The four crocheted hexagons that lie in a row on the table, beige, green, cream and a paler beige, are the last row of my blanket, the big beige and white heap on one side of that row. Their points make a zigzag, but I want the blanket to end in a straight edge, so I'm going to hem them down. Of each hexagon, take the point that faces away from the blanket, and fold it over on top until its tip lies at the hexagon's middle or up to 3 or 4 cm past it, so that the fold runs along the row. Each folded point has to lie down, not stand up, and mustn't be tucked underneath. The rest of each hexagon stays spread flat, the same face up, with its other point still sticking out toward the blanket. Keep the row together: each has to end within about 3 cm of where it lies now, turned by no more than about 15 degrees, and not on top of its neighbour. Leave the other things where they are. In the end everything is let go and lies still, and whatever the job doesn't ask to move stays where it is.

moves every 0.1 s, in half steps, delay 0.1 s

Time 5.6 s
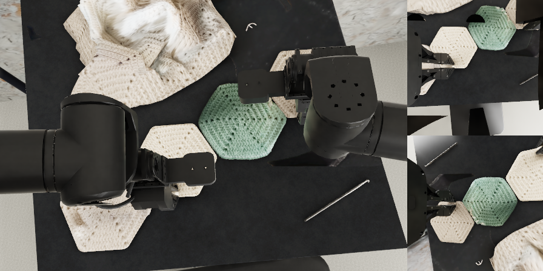C574 R536712319510599503497498600009e591633273 L469711279511599504504504400009e395607260

R489462521510476456492 L486468507506478458492
R491466526510468458492 L484474507506470462492
R491474522510462466492 L488480509508464468492
R489478523511458475492e461440528 L486486509507458474492
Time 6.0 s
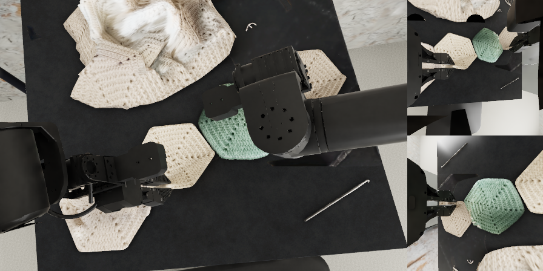C574 R534706322537592512477497597009e577622285 L466705282537592514524505403009e376608240

R491484516507454484492e489446517 L492486508507456482492
R491482518507450490492 L491488510505454488492
R497492514502452498492 L495492510502454496492
R497498514498452504492 L493498512498452504492
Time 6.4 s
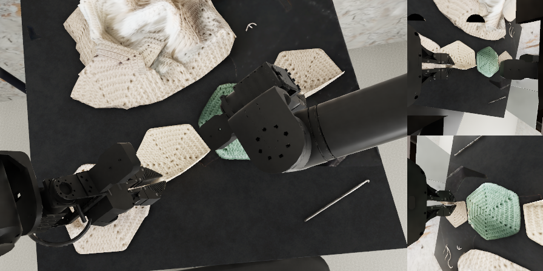C574 R531703326539587530445496584009e576613288 L463703284539587531555505417009e371611229

R499504516491456512492 L497504514491456510492
R499508518485458515492 L497510520487458513492e528528547
R499512520479464519492 L495518526481462519492e539528564
R499516524475470523492 L497524522473468521492
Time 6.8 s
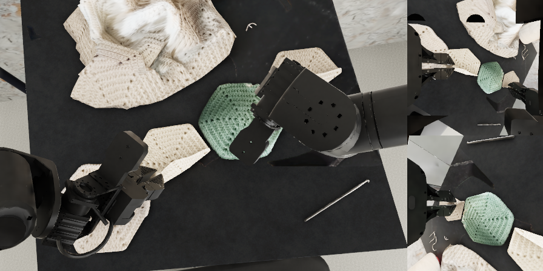C574 R529706328520592533420496560009e590610283 L462705287520592533579505439009e374615236

R503518520475482519492 L495522518475478517492
R507516514479492513492 L493522510479488513492
R508510506490498505492 L494514504490494509492
R508506502 L494508500
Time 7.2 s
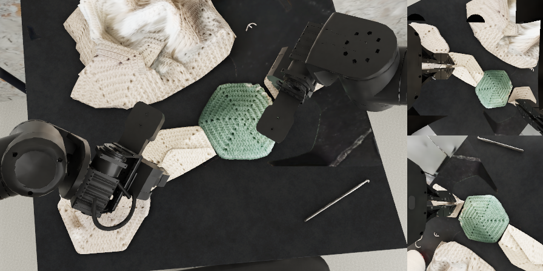C574 R529709332505598520414494550009e596607280 L462708290506598520586505450009e382616248

R504504498 L496502498
R504504498
R502504496
R502504496
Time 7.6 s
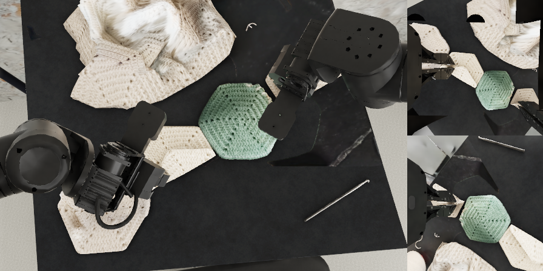C574 R529709332505598519414494550009e596608280 L461709290505598520587506450009e383616249

R502504496
R502502496
R502502496
R502502496498500500524 L500500500500500500524
R502500498498500500524 L500498500500500500524
R502488500500500500519 L500488500500500498520
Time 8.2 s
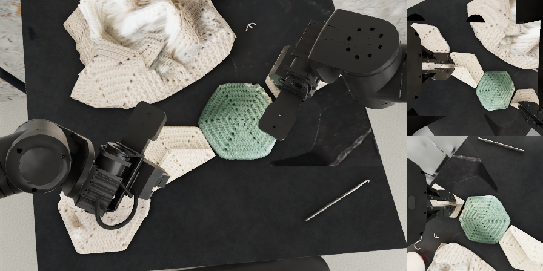C574 R529709331505598519414495550018e596607280 L461709289505598520587506450018e383616249

R498476504502500500508 L500478502500500498508
R496468502500500502500 L500468500498512500500
R494466500496500502500 L498466496496526502500
R491460484492498502500 L481462475494540504500
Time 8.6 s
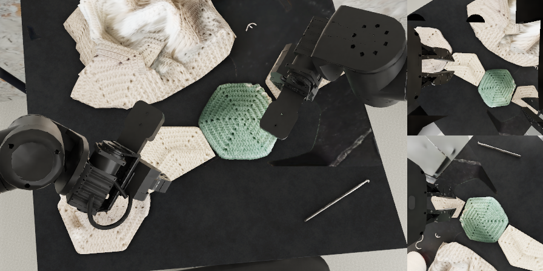C574 R530705330506599516414496551032e597606279 L460705287506599516582504442031e382613248

R484456469490498501500 L462458452494552506500
R480468457492498504500 L446468429492554506500
R478480453492498504500 L440480417492554506500
R481496447490498501500 L438496411492554506500
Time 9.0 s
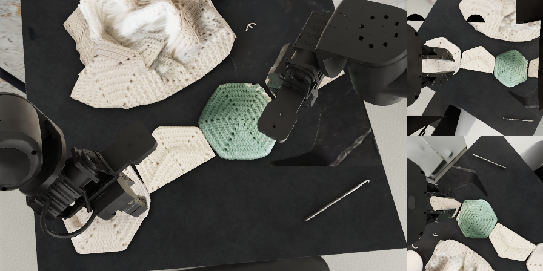C574 R527700323505599510413499550032e598604279 L451700275506600507558503418031e379609245

R479504449490498501500 L441506407490554503500
R481522449490498501500 L448520411488554503500
R482532455490498501500e494528500 L454530418488558505500
R488534469490500501500e494528502 L469534434488552505500
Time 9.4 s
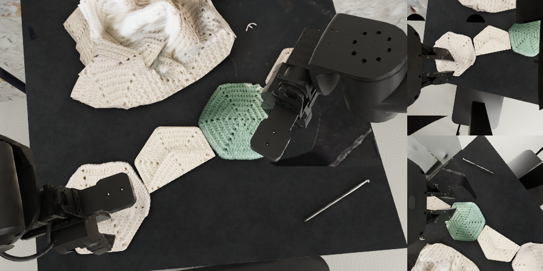C574 R524703313504600503413502549032e598606279 L439703261504600500526499403031e373609234

R491530486492500502500 L481532449488548505500e498468500
R494514498 L490518465492528504500e502476508
R496502502 L495504486498508502500
R498498502
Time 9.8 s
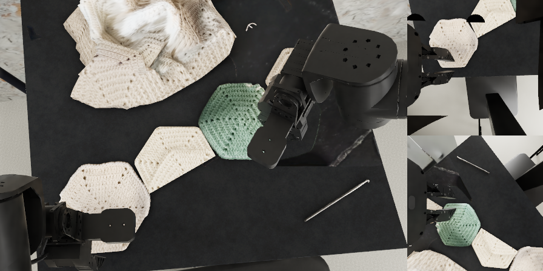C574 R523708309504600498413504549032e597609279 L435708253500600494502494400031e371605233

R498498502 L504498502
R496496502
R498496502
R498498502
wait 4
R500508502 L494510498
R500518502 L490520495
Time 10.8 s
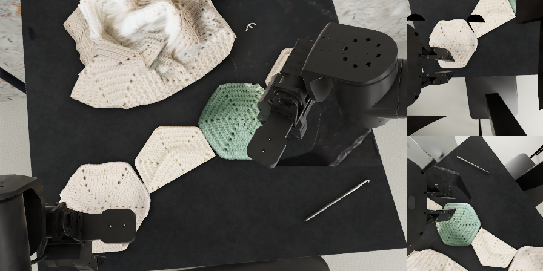C574 R523708310503600498413504549032e597609279 L436708253500600494501494400031e371605233

R502524498 L486524493498500500500
R502524496500498500500 L488524495
R502524498 L488522495
R504520498 L492518498
